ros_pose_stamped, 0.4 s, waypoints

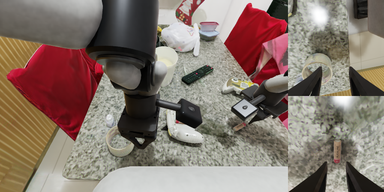R 331 -273 67, -1 1 -100, 89 45 0, 27. L 224 61 140, -14 -3 -99, -97 18 14, 39. Base. Camera 64 60 440, 70 0 -72, 0 -100 0
right_pose: {position: {x: 0.3309, y: -0.2730, z: 0.0667}, orientation: {x: -0.522, y: -0.853, z: -0.003, w: 0.006}}
right_gripper: {position: 0.0267}
left_pose: {position: {x: 0.2240, y: 0.0608, z: 0.1399}, orientation: {x: 0.641, y: -0.764, z: -0.034, w: 0.065}}
left_gripper: {position: 0.0394}
base: {forward: 0.0000, left: 0.0000, turn_left: 0.000}

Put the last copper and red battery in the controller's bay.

right_pose: {position: {x: 0.3302, y: -0.2728, z: 0.0646}, orientation: {x: -0.522, y: -0.853, z: 0.000, w: 0.008}}
right_gripper: {position: 0.0283}
left_pose: {position: {x: 0.2250, y: 0.0635, z: 0.1413}, orientation: {x: 0.641, y: -0.764, z: -0.034, w: 0.065}}
left_gripper: {position: 0.0404}
